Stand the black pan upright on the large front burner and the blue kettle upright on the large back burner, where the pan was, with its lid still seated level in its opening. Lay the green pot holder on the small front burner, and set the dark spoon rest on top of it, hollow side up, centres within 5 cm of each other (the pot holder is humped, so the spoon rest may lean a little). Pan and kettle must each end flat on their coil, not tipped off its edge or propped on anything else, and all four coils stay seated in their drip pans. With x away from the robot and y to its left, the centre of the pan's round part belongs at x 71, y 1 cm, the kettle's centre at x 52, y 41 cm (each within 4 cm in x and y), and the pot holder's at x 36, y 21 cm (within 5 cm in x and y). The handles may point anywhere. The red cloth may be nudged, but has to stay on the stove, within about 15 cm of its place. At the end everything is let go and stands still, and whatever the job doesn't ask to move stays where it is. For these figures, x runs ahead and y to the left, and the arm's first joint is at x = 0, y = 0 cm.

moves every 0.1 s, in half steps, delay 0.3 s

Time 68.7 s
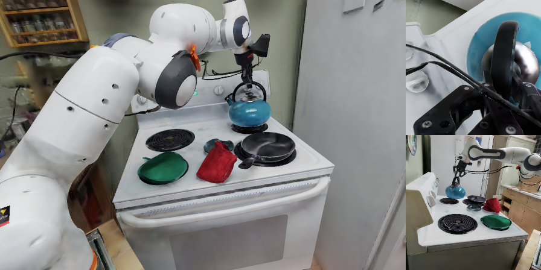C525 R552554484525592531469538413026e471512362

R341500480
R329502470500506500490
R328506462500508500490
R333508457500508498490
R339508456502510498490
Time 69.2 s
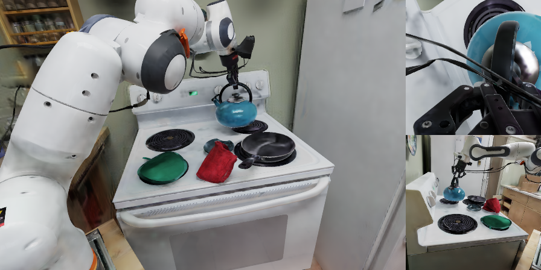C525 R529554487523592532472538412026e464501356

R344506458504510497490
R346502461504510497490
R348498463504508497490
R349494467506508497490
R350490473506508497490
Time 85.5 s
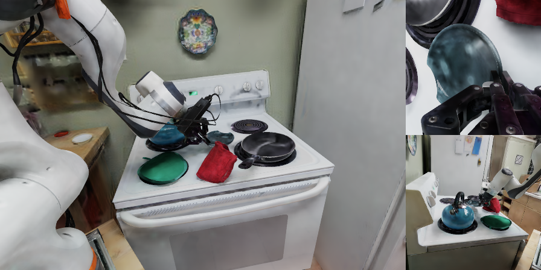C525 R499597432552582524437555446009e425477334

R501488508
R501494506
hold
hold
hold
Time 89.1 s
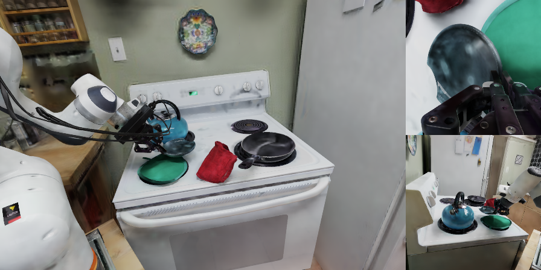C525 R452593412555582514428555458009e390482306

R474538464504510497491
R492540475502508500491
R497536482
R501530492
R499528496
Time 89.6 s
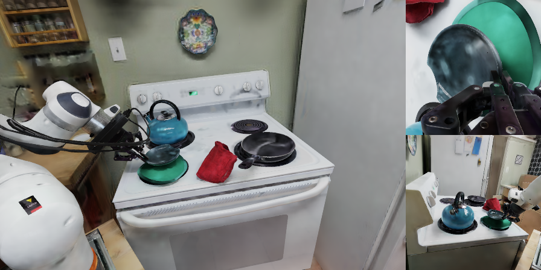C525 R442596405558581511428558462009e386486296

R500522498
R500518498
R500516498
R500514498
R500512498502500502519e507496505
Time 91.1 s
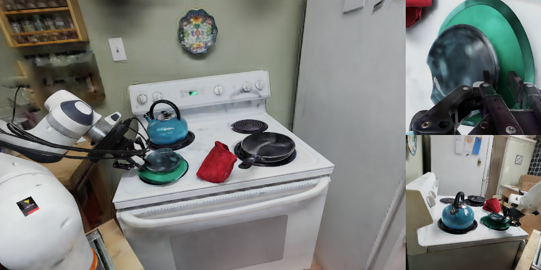C525 R442601404558581511426557464028e387485298

R469456495
R458424492
R454400489
R464372489498500500540
R478354489498500500540
R488366488496500501540
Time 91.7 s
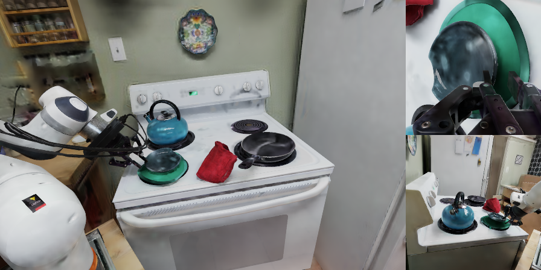C525 R438596404558581512427558464028e388485293

R492388487496500503540
R492432485494498503539
R490466485493498505530
R490488485493498505522
R490496485493500505513
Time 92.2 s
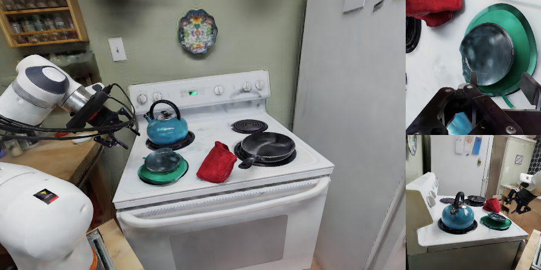C525 R436572404560579513428560466066e389490280

R490498487493500505500
R490498487493500505500
R491496491495500505500
R493494495
R498496498
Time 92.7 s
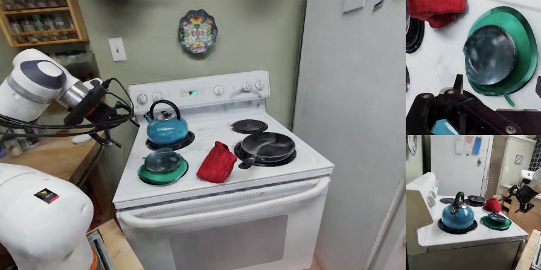C525 R436572403559580512427559465088e389491278

hold
hold
hold
hold
hold
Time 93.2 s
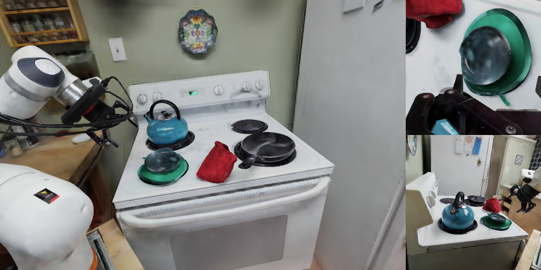C525 R435571402558581511426557464088e389491278

hold
hold
hold
hold
hold
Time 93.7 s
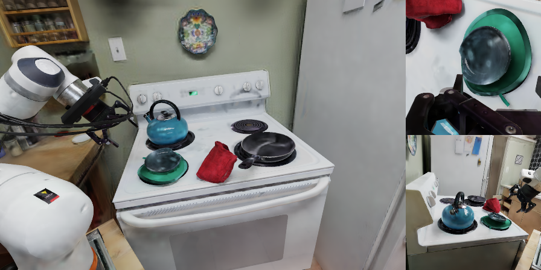C525 R435571402558581511426557464088e389491278

hold
hold
hold
hold
hold
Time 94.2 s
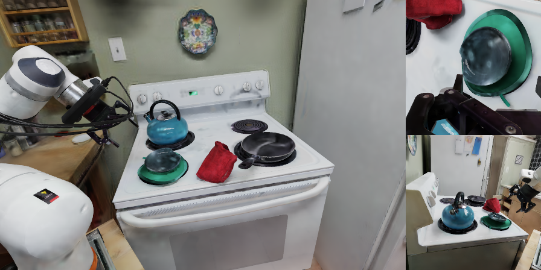C525 R435571402558581511426557464088e389491278

done
